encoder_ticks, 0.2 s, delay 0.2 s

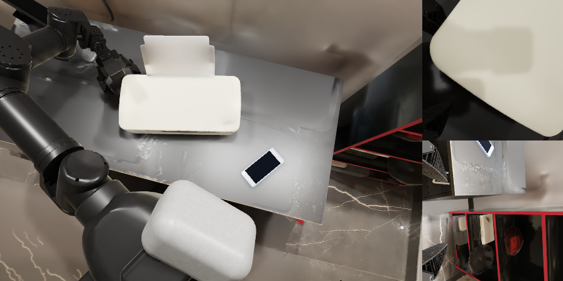R joints 32 -8 -59 -140 -1 43 78, 273 -443 208, 75 31 -59, 39 -92 2, 92. L joints 122 89 83 -70 8 -41 -55, 232 544 51, -10 -32 -94, -97 23 3, 92. Camera 149 13 1102, 15 15 -98, 70 -72 0
2407,1955,1377,460,2041,2537,2934,92,3435,3055,2996,1247,2142,1580,1424,92

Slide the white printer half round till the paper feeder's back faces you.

2407,1955,1377,460,2041,2537,2934,92,3448,3021,2981,1194,2121,1580,1468,92
